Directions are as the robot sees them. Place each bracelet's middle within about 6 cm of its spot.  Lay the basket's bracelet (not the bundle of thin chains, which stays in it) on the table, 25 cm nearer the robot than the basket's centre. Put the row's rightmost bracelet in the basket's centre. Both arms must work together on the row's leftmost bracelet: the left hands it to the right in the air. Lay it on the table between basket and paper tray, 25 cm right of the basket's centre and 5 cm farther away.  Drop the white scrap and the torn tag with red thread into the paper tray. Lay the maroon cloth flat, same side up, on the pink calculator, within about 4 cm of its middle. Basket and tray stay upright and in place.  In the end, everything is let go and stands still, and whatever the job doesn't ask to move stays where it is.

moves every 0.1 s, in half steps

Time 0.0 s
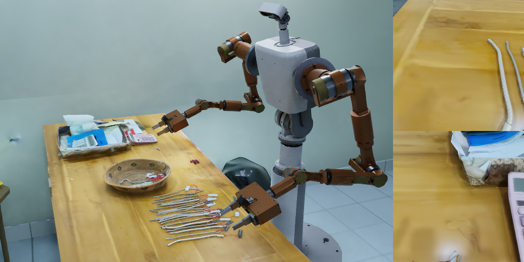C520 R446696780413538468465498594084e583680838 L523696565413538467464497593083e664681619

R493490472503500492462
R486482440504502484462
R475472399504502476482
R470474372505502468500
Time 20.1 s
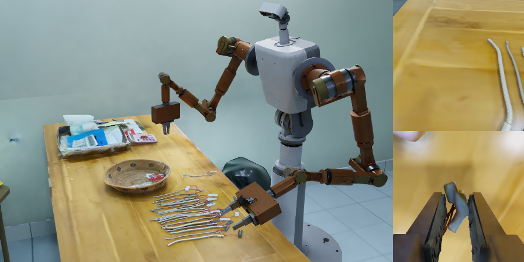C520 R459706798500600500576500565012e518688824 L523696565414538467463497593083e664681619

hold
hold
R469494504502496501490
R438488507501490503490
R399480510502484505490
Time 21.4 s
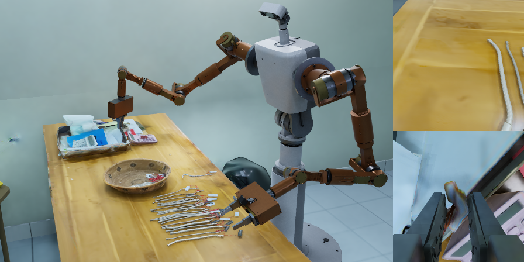C520 R394700804488599506548501588012e475664824 L523696565414538467463497593083e664681619

R430530505503490503490
R467520503502494501521
R492504499500498500521
R500500500500500500512
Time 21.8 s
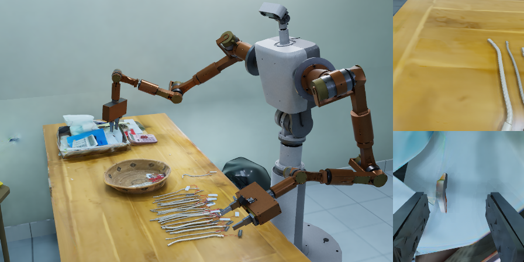C520 R388704805488599507544499590032e472661823 L523696565414538467463497593083e664681619

hold
hold
hold
R513482492500496500500
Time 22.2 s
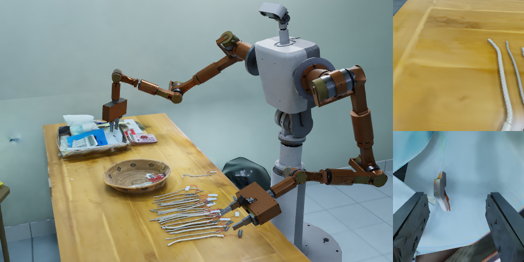C520 R388703804488599507544499590032e473661823 L523696565414538467463497593083e664681619

R528462482499494497500
R564468464499490497500
R596480447499486496500
R611496440498484493500
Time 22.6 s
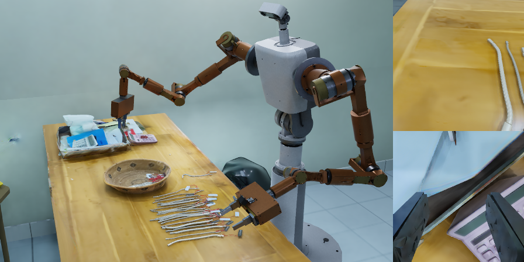C520 R403696796490599505537499593032e477665823 L523696565414538467463497593083e664681619

R610500437498484495500
R612506436499484496500
R612506438499484496500
R612508438498486493500
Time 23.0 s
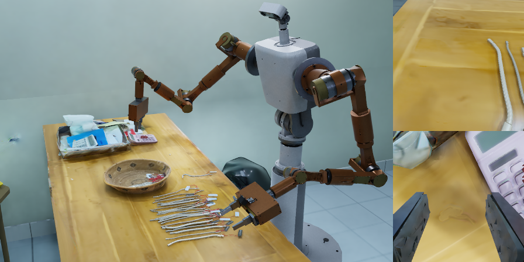C520 R423697785492600503527499596032e486673820 L523696565414538467463497593083e664681619

R612510438498486493500
R612514436498484495500
R612518436498484495500
R609526439499484496500
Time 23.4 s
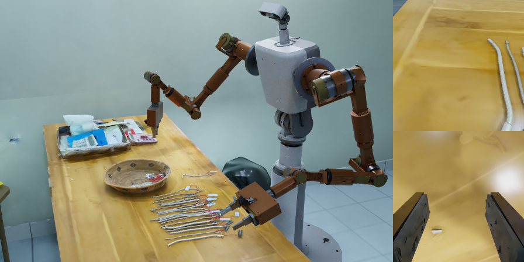C520 R449700770496600501515500599032e498681814 L523696565414538467463497593083e664681619

R606534441499484496500
R585536454499488496500
R563536467499490496500
R531532484
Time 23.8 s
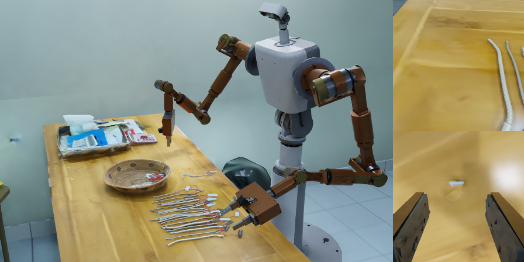C520 R465707761499600500506500600032e508687810 L523696565414538467463497593083e664681619

R508528495
R500520500
R502516501
R502508501e512504496
